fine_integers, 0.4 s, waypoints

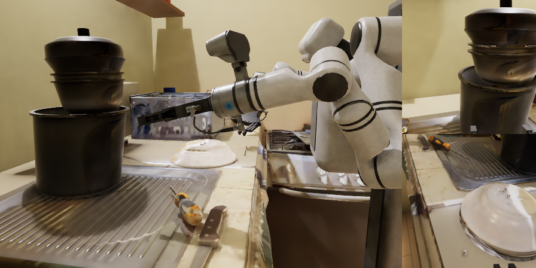R 290 -181 68, 38 68 -63, 92 -37 15, 13. L 430 327 182, 94 -25 -25, -25 -97 1, 62. Camera 213 907 262, 20 -96 -18, -98 -20 -1
29001,-18077,6812,-20533,-15011,-11067,1326,42964,32699,18199,23380,-2928,18174,6200

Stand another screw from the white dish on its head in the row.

34369,-10836,9289,-20277,-20454,-7174,1274,42964,32700,18199,23380,-2927,18174,6200
